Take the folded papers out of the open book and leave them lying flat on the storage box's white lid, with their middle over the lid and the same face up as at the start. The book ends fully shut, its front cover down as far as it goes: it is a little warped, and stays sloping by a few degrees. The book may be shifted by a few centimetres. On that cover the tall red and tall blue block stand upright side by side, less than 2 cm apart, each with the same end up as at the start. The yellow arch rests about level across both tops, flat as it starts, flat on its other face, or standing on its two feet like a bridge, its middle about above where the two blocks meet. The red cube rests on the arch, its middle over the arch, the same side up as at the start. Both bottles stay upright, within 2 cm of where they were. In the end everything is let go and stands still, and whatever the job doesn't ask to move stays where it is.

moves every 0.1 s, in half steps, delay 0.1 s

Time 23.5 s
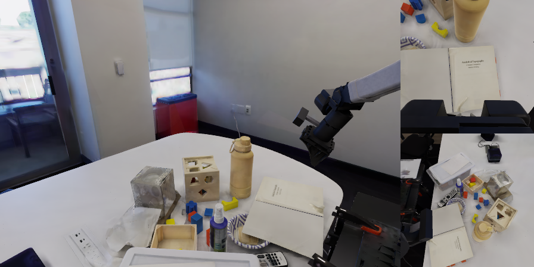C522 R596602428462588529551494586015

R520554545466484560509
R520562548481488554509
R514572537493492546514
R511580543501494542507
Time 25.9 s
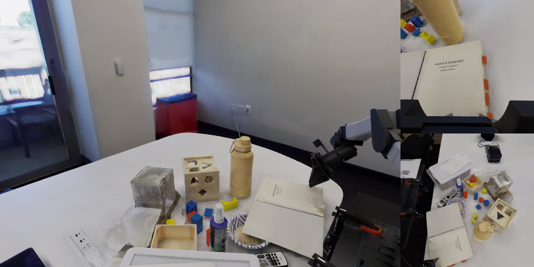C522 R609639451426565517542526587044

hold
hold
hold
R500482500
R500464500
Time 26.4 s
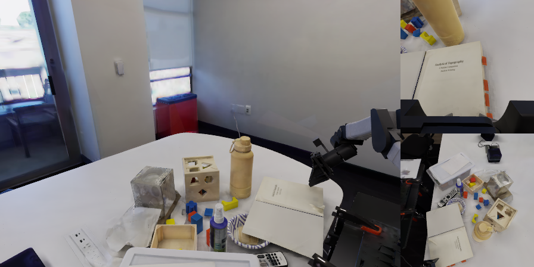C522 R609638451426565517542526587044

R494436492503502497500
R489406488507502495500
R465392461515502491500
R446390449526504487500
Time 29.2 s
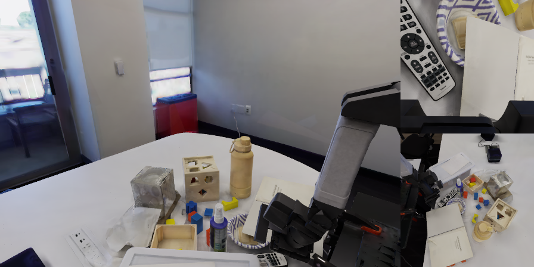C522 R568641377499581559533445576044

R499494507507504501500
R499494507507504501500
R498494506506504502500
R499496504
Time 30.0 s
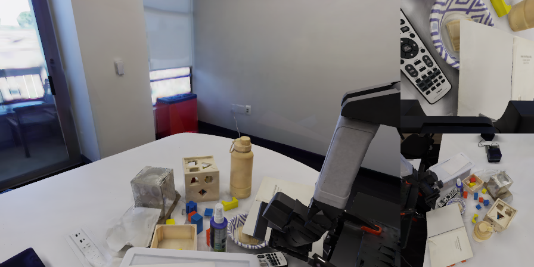C522 R568640378499579562536442574044

hold
R503510503
R503520505
R505532509
R507536516
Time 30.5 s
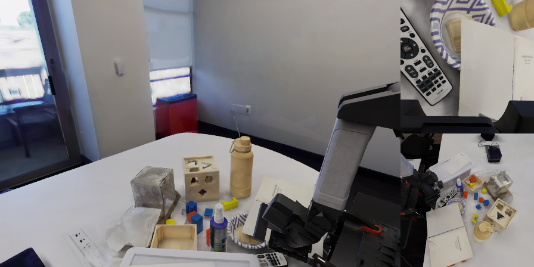C522 R568642378500579562536442574044

R507530523
R502522530
R499512533502494504500
R499508533500494503500
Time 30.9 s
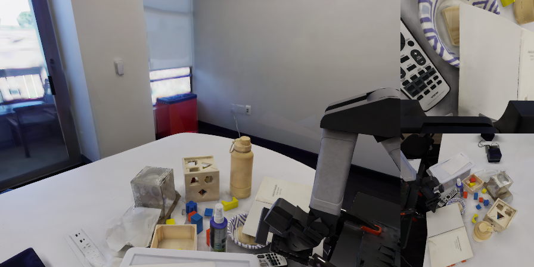C522 R571647381502578562537442572044

R500504526499492502500
R499504520497492500500
R498502512497492500500
R500500510
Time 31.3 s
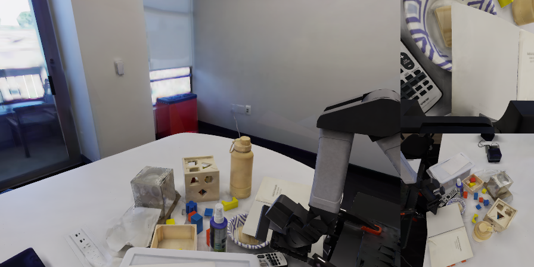C522 R571648384500579562537442573044

R500480510
R500462510
R503432513
R507406516
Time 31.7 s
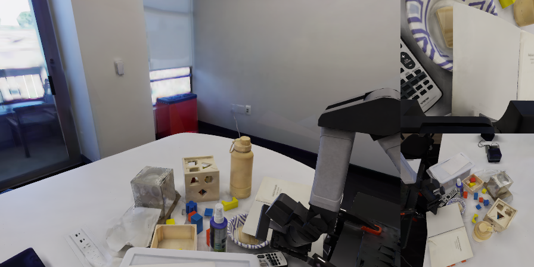C522 R571646384500579561536443574045

R515388523503498500494
R526388521500498497494
R542382540502498491486
R557360572512502489494
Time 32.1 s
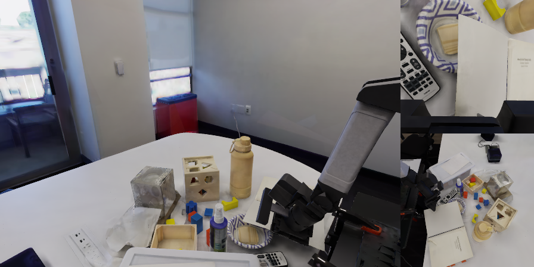C522 R570635384493583556537450579037

R566358603504504495488
R557390588477496507500
R558434565453484516489
R556464545442476527500
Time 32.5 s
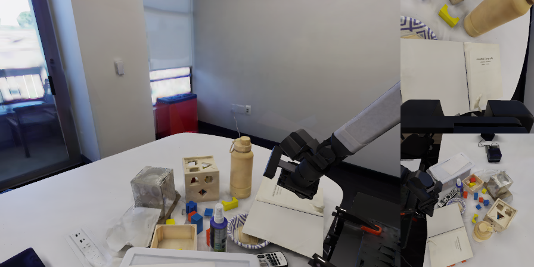C522 R578612404495580560546448572021

R544484528440470536495
R528496523442468543500
R516512515444468547500
R512518510445470551500
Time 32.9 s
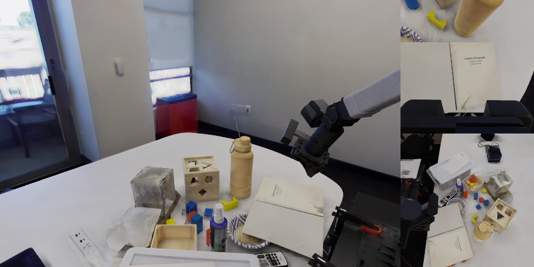C522 R590606418479588543551472582017

R511518509449476554500
R510512513452480556500
R512514523459484557500
R514514530463488555500
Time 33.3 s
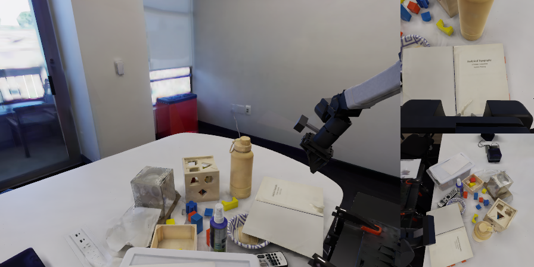C522 R596608428457587523549502587017

R518522538477490551509
R523526545488494547509
R521538543497494542512
R519548549504496539506
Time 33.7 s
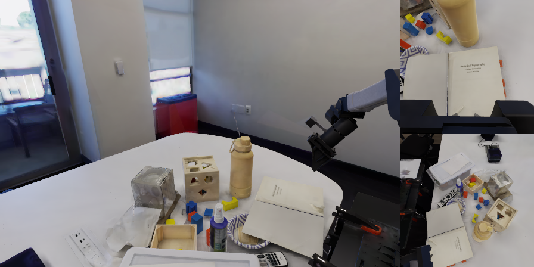C522 R603614439439578515547520586028

R513560544506496533512
R508566540504498529507
R503568531504496521509
R502566530506496515500
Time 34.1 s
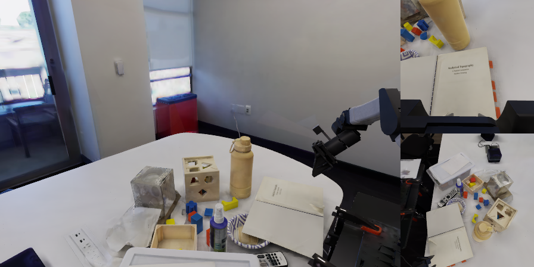C522 R608626447430570517545524586041

R501556521504496511505
R500550518505496509500
R501534514505498509500
R502522510504498508500
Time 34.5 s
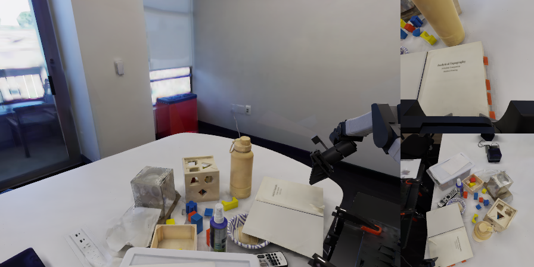C522 R608636450428568517544525586044

R501508506504498508500
R499500507505498507500
R497498500502498507500
R496498499502498507500
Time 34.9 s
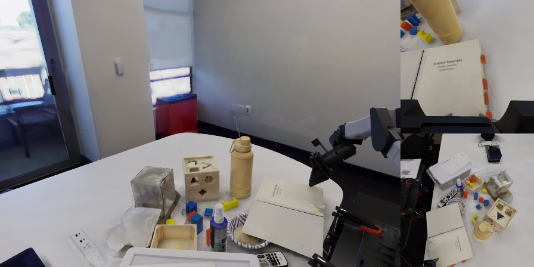C522 R609638451428567517544525586044

R496498499502498507500
R497498497502498507500
R498498499502498507500
hold
hold
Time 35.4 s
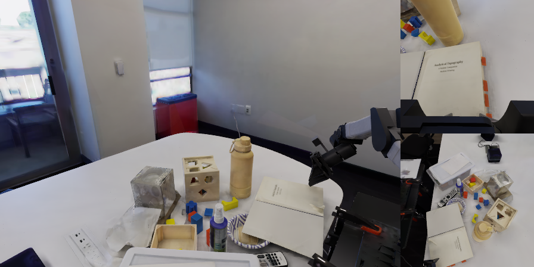C522 R609638452426565518543525587044

R498504496
R497502497
hold
hold
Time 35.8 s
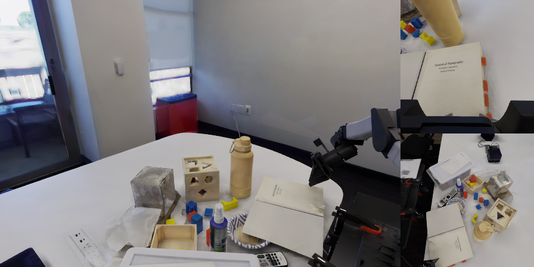C522 R609638452426564518542525587044

R498484499500500497500
R498468499502500494500
R500430500505500491500
R502394501509500486500
R505340507519500480500
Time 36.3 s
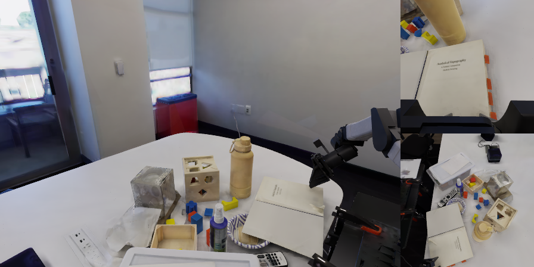C522 R609638449426565516542527586044

R502306510527498473500
R481322476533498465500
R462358446534496461500
R440422402533498457508
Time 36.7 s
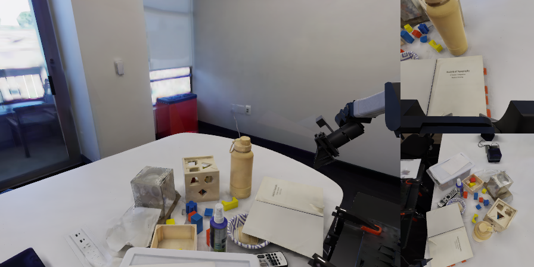C522 R608614446432570522543514589044

R434460400539498455508
R436484401545502454508
R439482414552504455500
R436474430557506459506
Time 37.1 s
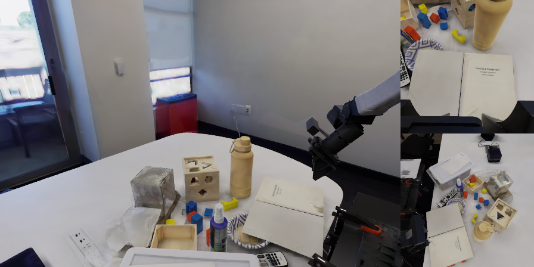C522 R594611420444580523537498593054

R431470439559508463500
R424476441554510469507
R421484436550514474505
R416494432543516479508
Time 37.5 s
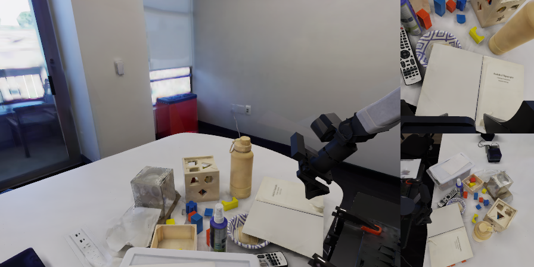C522 R579612401458583536526474593061

R416500429540518483505
R437518438536522488506
R459534446532524490500
R504562467525528492500
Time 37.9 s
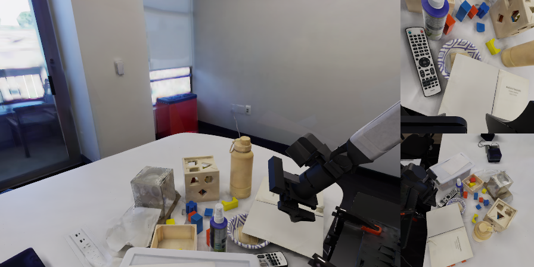C522 R563617385465582545517459589068

R534580481518528491500
R547572497515526497500
R537558505514520501500
R517536517516514508500
